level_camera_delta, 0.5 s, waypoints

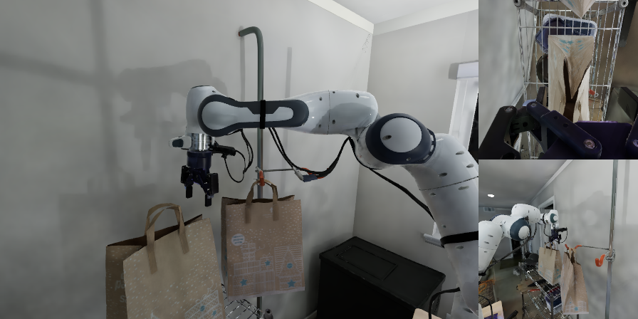R -126 259 696, -5 100 2, 76 5 -65, 88. Camera 605, 0 17 98, 100 -1 0

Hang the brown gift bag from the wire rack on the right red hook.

R503566508499501500499
